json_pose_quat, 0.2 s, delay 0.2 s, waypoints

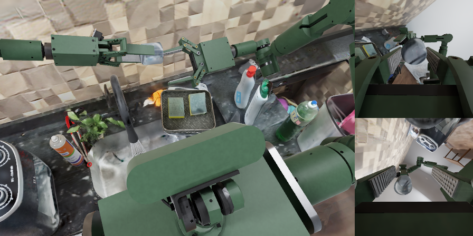R 467 -84 499, -4 99 10, -87 2 -50, 79. L 466 -34 575, -9 -95 -31, -50 -23 84, 53. Base. Camera 17 53 1031, 46 -18 -87, -36 -93 0
{"right": {"position": [0.467, -0.084, 0.499], "rotation": [0.636, -0.586, 0.325, 0.384], "gripper": 0.079}, "left": {"position": [0.466, -0.034, 0.575], "rotation": [0.575, 0.775, -0.235, 0.118], "gripper": 0.053}, "base": [0.000, 0.000, 0.000]}

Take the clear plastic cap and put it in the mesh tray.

{"right": {"position": [0.467, -0.096, 0.557], "rotation": [0.684, -0.530, 0.305, 0.397], "gripper": 0.080}, "left": {"position": [0.467, -0.034, 0.575], "rotation": [0.575, 0.774, -0.236, 0.117], "gripper": 0.042}, "base": [0.000, 0.000, -0.001]}
